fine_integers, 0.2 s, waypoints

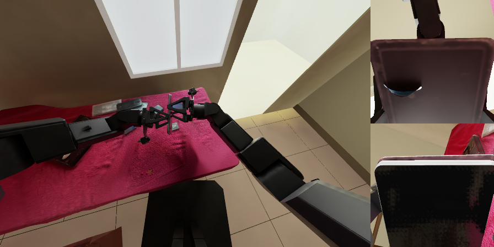R 511 77 193, 0 100 1, 34 0 -94, 99. L 480 92 179, 0 -100 0, 34 0 -94, 73. Base. Camera 220 24 563, 53 -1 -85, 0 -100 1
51061,7706,19300,-15495,-2651,-2715,9917,47984,9209,17924,3529,20340,-20322,7332,0,0,0

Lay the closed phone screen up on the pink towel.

51104,7685,19199,-15495,-2651,-2715,10000,47979,9202,17930,3541,20328,-20344,5756,-8,0,7
